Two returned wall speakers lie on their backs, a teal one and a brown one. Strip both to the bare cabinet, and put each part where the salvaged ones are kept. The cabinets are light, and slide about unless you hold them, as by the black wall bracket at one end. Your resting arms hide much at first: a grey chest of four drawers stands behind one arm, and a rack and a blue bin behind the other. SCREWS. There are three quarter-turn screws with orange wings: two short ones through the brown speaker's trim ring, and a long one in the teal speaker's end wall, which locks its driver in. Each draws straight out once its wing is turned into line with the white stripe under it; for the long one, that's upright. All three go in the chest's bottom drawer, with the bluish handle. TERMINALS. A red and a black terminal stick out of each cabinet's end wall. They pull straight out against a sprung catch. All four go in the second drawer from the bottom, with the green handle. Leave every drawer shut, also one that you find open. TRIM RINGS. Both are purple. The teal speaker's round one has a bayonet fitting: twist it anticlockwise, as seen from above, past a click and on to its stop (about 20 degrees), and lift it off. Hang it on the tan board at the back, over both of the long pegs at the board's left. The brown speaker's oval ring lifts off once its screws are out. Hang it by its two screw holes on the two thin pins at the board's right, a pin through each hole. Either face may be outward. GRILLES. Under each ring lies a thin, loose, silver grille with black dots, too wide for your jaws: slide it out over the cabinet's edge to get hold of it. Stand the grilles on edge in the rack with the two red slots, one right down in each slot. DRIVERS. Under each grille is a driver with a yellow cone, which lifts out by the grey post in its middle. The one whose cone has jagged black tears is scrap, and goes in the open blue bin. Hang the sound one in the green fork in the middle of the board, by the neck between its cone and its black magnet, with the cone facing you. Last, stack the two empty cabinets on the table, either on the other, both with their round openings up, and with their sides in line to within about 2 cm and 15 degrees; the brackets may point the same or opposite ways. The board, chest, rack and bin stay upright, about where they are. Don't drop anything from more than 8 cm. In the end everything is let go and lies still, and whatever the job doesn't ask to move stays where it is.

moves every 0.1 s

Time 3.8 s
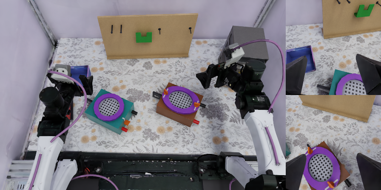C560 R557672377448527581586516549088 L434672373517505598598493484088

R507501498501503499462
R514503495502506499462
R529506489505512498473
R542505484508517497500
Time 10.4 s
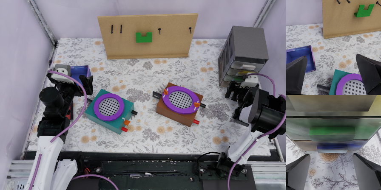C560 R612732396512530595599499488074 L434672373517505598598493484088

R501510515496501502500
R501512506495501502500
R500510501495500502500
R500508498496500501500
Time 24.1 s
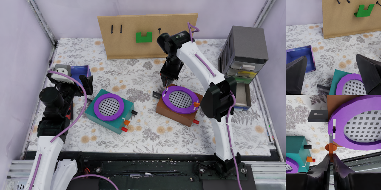C560 R521705380496600505590506457005 L434673373517505598598493483088

R503505496495499497495
R503510497495499497495
R501510498496499497495
R501510499496499497495
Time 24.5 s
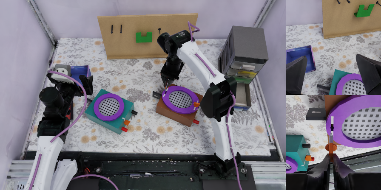C560 R521705379497600503590504457005 L434673373517505598598493483088

R501509500496499498495
R501505500
hold
R501496500
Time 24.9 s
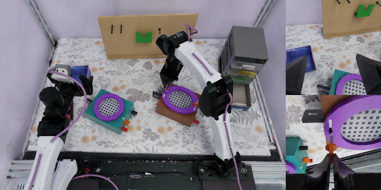C560 R521708379499600499590500456005 L434673373517505598598493483088

R500496500
R500497501
hold
hold
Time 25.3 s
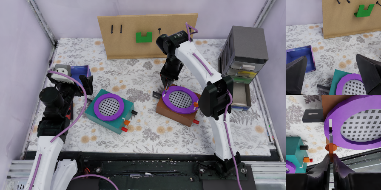C560 R521707379499600499590501457005 L434673373517505598598493483088

hold
hold
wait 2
R500493503505499502495
R500488507510499505495
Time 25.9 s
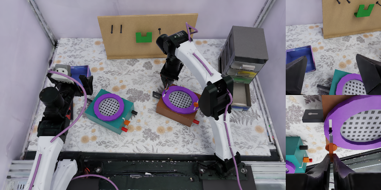C560 R521707379499600500590501457005 L434673373517505598598493483088

R511486512515497506495
R522484515519496507495
R541484523524494507495
R554487529528493507495
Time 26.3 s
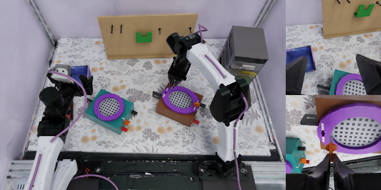C560 R531704380493599512591511460005 L434673373517505598598493483088

R564492532531491504495
R568495532533490502495
R567497529534489498495
R567498527534489495495
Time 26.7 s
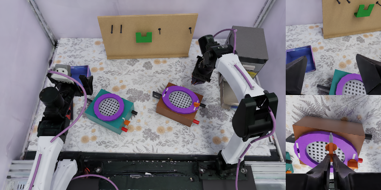C560 R555705384492593535592521467005 L434673373517505598598493483088

R567499523535489490495
R567500521535489487495
R567500518535490484495
R567498517535490482495
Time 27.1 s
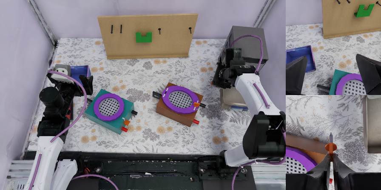C560 R578708384499582557596518477005 L434673373517505598598493483088

R565497517534491482495
R563497516533491481495
R553503515529493482495
R544510513525494482495
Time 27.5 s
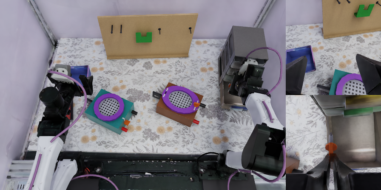C560 R598714382509568573598508481005 L434673373517505598598493483088

R527513513520494486495
R517513514516495489495
R510512518514496492495
R506516519511497495495
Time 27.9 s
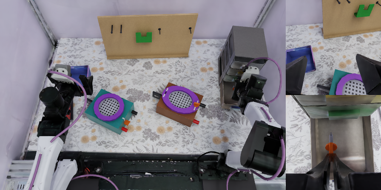C560 R604721383512560579599501484005 L434673373517505598598493483088

R503522517508497497495
R502524515507498498495
R501523512506498499495
R499522509505498499495
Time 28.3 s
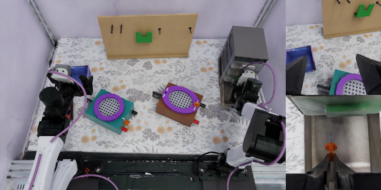C560 R604730385512560579599500485005 L434673373517505598598493483088

R499512508505498499495
R499503508506499499495
R499497508506499499514
R498497506506499499511
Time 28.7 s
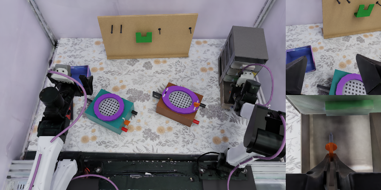C560 R605733386512559580599500485011 L434673373517505598598493483088

R498499505505499500510
R498500504504499500500
R497501503503499500500
R498500503
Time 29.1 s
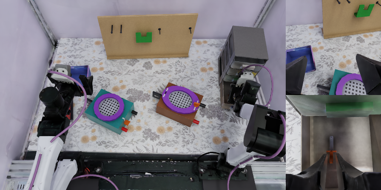C560 R605733386512557581599500485016 L434673373517505598598493483088

R498500502
hold
hold
hold
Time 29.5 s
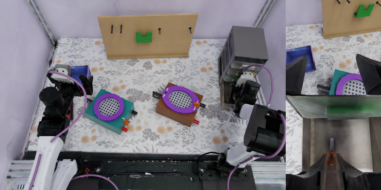C560 R605732387512555582599500486016 L434673373517505598598493483088

hold
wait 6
R498495494497500501500
R496488488495500502500
R493471485493498501500
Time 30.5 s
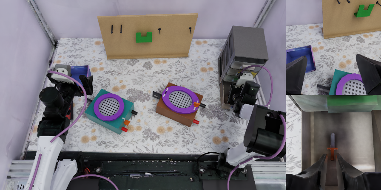C560 R604733384511560579599501486016 L434673373517505598598493483088

R492451486495496499500
R485446490493489495516
R477453490488482492516
R466470485480475489512
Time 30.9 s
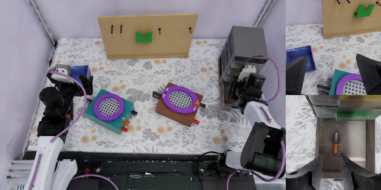C560 R600718383507562578600497494031 L434673373517505598598493483088

R460481480475471488500
R459483477473468486500
R460482475473467485500
R460483473471464483500
